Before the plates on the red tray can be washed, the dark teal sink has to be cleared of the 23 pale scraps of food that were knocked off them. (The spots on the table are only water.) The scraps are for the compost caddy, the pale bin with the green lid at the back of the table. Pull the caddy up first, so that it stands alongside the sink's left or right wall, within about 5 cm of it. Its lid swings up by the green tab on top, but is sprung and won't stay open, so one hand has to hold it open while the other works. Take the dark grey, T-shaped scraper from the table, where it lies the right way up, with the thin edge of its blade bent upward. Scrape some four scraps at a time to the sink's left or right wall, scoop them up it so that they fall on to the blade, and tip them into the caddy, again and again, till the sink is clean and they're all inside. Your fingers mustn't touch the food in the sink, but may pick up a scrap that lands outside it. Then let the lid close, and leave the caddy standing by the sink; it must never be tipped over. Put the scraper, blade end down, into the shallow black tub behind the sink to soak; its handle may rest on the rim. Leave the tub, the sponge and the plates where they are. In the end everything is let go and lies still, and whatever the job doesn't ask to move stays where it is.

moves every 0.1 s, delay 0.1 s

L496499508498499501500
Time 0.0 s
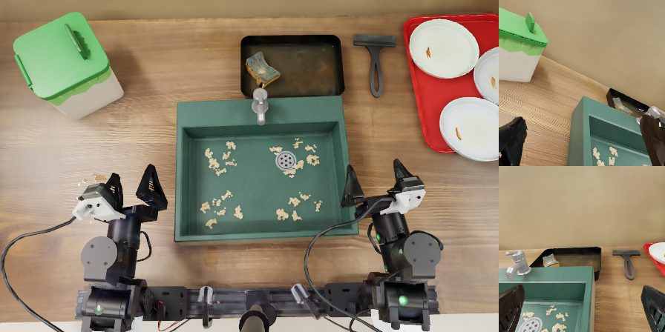C572 R556675307485500599598512515094 L438679306506509599588452499094

L492498516496497502500
L482500533490494506489
L474494546487492508489
L467486560486490511486
L465481567486490513491
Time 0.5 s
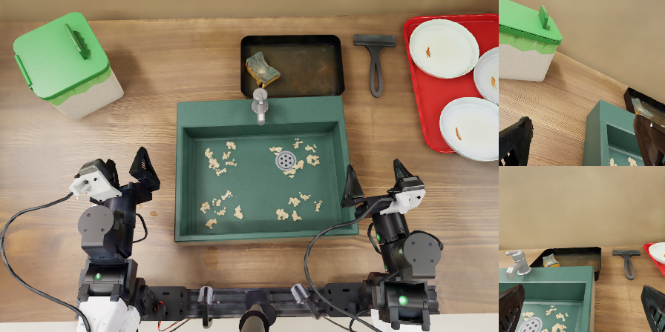C572 R556675307485500599598512515094 L432682317498522597589457512082

L462479571487489514487
L457477572487487515491
L454478571487486516486
L452477571487485516490
L454478566488485516488
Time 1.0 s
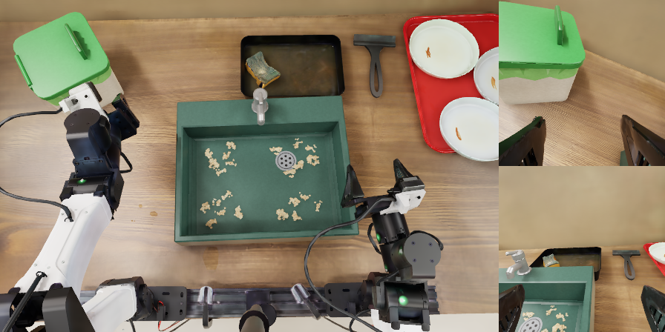C572 R556675307485500599598512515094 L418680346482547587592477532060

L455479562489486515493
L462481547492488513494
L468483536495490511500
L478486519498493508500
L484489510501495505500
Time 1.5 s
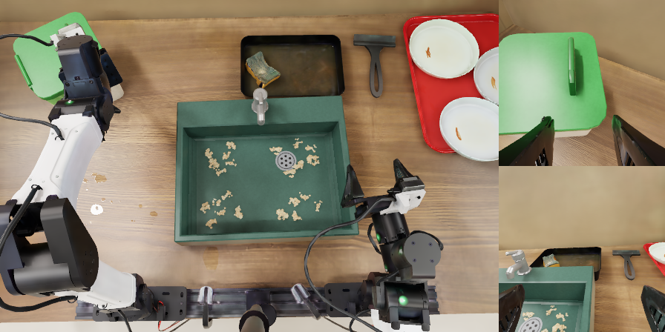C572 R556675307485500599598512515094 L407677366465556575589496545048

L488492504501496503500
L489493504501496502500
L490493505501497502500
L490493505502497502500
L492495503501498502500
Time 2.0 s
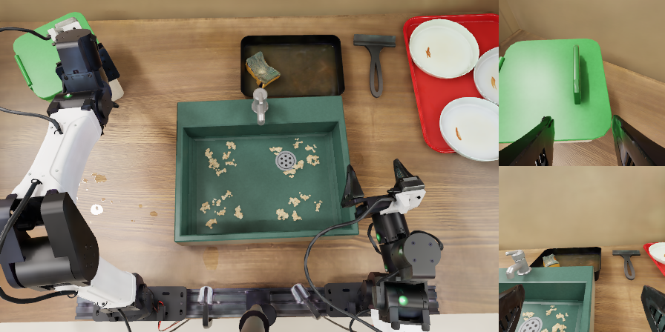C572 R556675307485500599598512515094 L405675367462555574588498547048

L495497502
L498497502
L499498502
hold
hold
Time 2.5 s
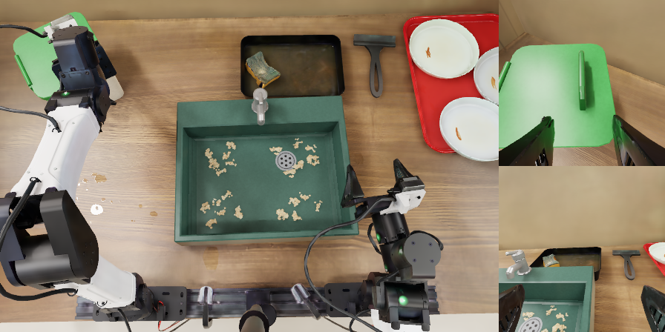C572 R556675307485500599598512515094 L403674367460555574588499548048

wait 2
L496504507
L491508514
L484517525500500499494
L480523532499501499494
L480525534499502499492
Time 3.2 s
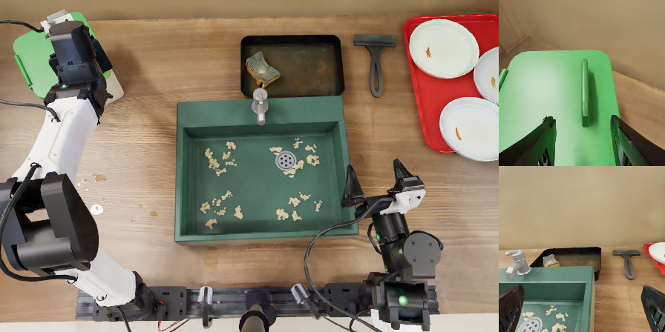C572 R556675307485500599598512515094 L398677373458553573587499550044

L482524533499502499495
L488518527500503499492
L493513522500503499494
L499507513500503499488
L502503508500503499490
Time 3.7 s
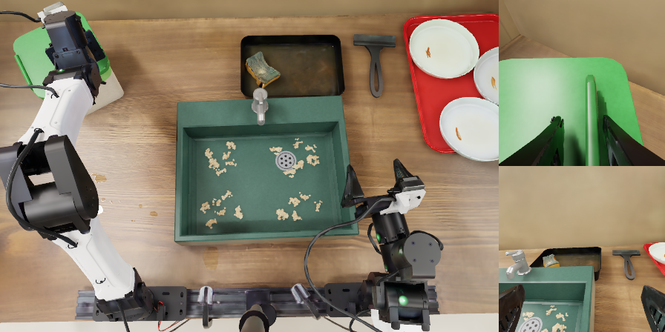C572 R556675307485500599598512515094 L390686385457554572586500551030

L503502504500503499473
L503502503500502498477
L500503500500501499492
L501503500499501500492
L501503500499501500492
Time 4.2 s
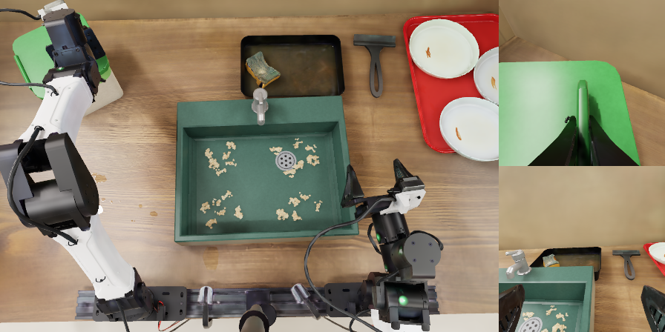C572 R556675307485500599598512515094 L391686386459554574587499549009

L501503500
L501503500
L501503500
L501503500
L501503500
L501502500
L501502500
L501502500
L500502500
L500502500
R502498506499501500500 L504502495
R504496512498501499500 L508502490500502500492
R507494525494502498494 L516503479499505500492
R510489534492503497494 L525503468499507500492
R514477545491504496491 L534504456497509499492
R517470553492505495493 L538503449497509499492
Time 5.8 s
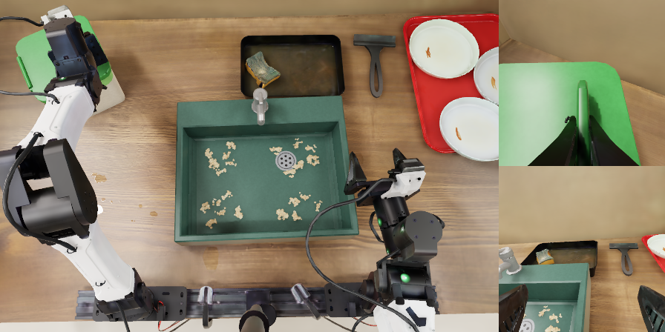C572 R558676315487511599598513512087 L394686382463552577590499544009

R519472559493505494490 L541503447497510499492
R521478562494506494493 L546503448497512499492
R522492560495506494493 L549503450498513499492
R522503558496505494495 L550503450498514499492
R522514552497505494494 L550503450498515499492
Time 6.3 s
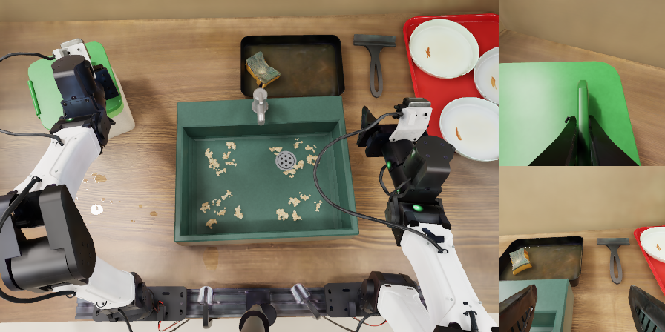C572 R564675338493529596599510505072 L405686363471553580594499535009

R520522548497504494500 L550502451498515499492
R519529544497504495500 L549502451499515500492
R519531543498504495500 L549502450499515500492
R519533543498504495494 L548502449499515500492
R519534543498503496494 L547502450499515500492
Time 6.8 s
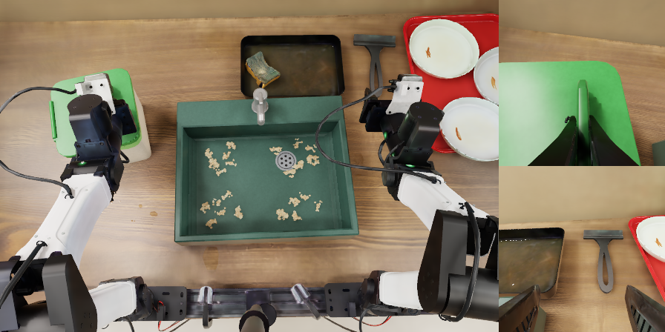C572 R570691356498537593600505500066 L420686345484554583598499520009

R519534543498503496495 L542502454500514500492
R519534543498503496500 L539502458500513500492
R518531540499503495500 L531502466500511500492
R517528538499503495500 L526502473500509500492
R515520530500503496500 L518502482501506500492
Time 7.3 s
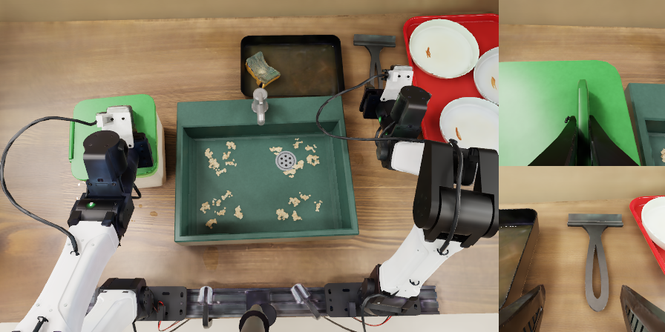C572 R576709370502544590600502497060 L432686330495555584600499507009

R512512525501502497500 L513502488501505500492
R509504516502502497500 L510502491501504500492
R507498512503501498500 L509502492500503500492
R506496509503501498500 L509502492500503500492
R506496509503501498500 L509501492501503500492
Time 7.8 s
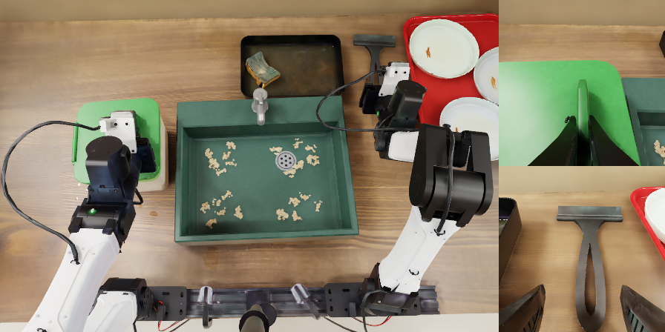C572 R578715375504545589600500495060 L434686328497554584600499504009

R505496509502501498500 L507502493
R505497509 L504502496
R504497506 L502502498
R503499503
R502500501
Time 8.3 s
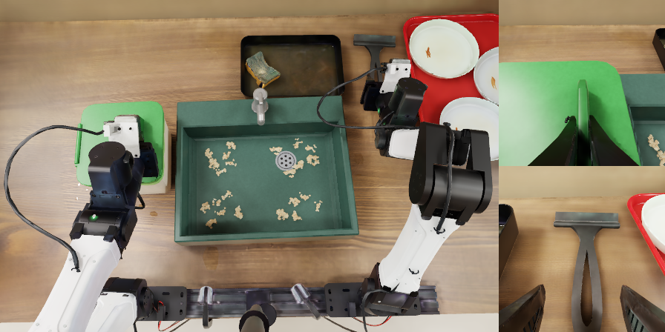C572 R579714377505544590600499495060 L436686327499554584600499502009

hold
hold
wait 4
R501507504500500500495
R502515508500501500495
R503522507500501501494
